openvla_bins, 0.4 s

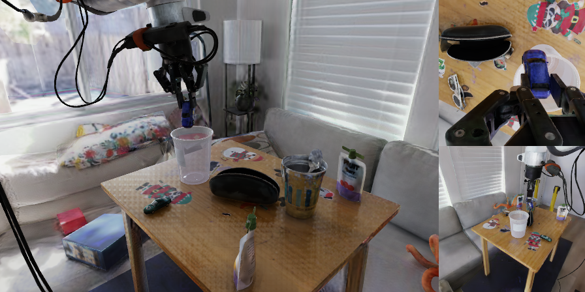R -78 -105 724, 17 92 35, -92 2 40, 30. Camera 411, -2 -93 -38

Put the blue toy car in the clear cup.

128 129 146 139 136 138 0
